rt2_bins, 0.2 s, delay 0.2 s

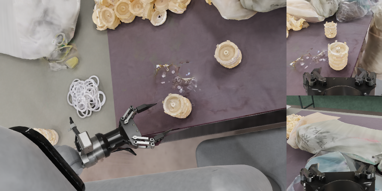R 293 -454 224, 75 29 -59, 35 -94 -2, 88. L 248 142 47, 34 -75 -57, -91 -41 0, 87. Camera 79 -221 848, 26 44 -86, -12 -87 -48

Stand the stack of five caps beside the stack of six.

0 128 128 128 128 128 128 0 131 122 124 128 128 129 0
